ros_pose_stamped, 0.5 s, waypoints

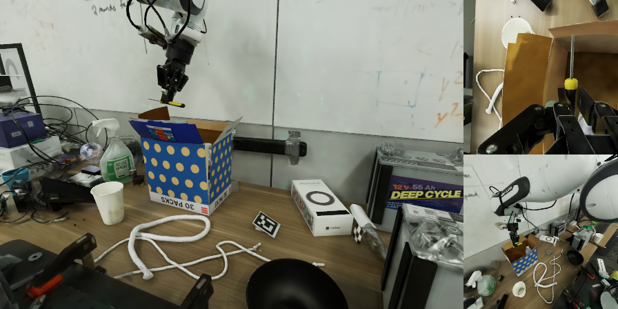R 612 266 349, -27 25 -93, 96 8 -26, 15. Camera -5 -249 451, 84 41 -35, 43 -90 -2
pose: {position: {x: 0.6116, y: 0.2655, z: 0.3487}, orientation: {x: -0.677, y: -0.712, z: 0.004, w: 0.186}}
gripper: {position: 0.0148}

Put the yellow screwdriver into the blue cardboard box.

pose: {position: {x: 0.6177, y: 0.2651, z: 0.1582}, orientation: {x: -0.674, y: -0.717, z: 0.006, w: 0.179}}
gripper: {position: 0.0000}
